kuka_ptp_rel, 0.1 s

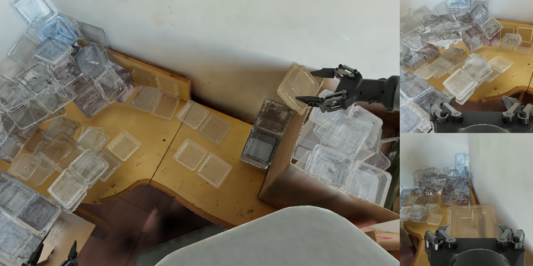R joints 33 -29 -48 112 69 -37 -54, 395 -395 483, 67 54 -51, 62 -79 -1, 84. L joints 116 -70 -72 -136 -24 33 32, 302 327 221, 80 -23 -56, -27 -96 1, 89. Camera 99 -9 1080, 40 -15 -90, -35 -94 0

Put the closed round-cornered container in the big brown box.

R: PTP_REL {A1 -4.61, A2 0.10, A3 4.96, A4 -1.48, A5 -2.62, A6 0.23, A7 -3.19}
R: GRIP(82.6)
